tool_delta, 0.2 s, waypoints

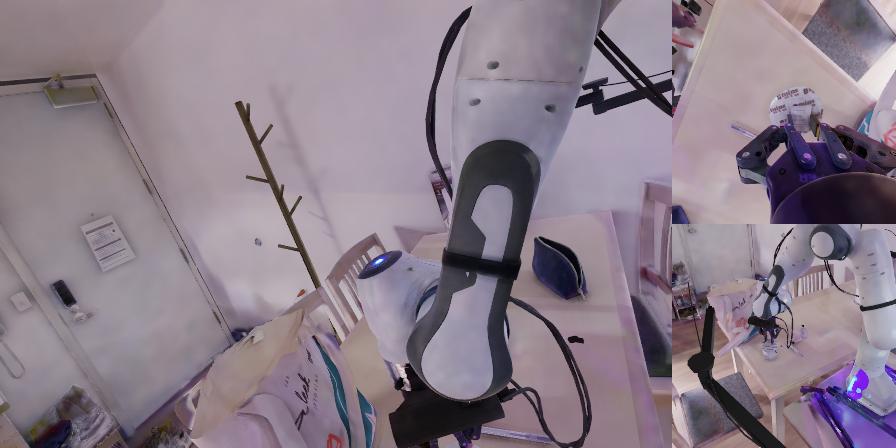R -6 517 422, 0 100 -2, -100 0 -1, 33. Camera 624, -9 23 97, 93 36 0

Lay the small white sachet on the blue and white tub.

R505498504500498502499
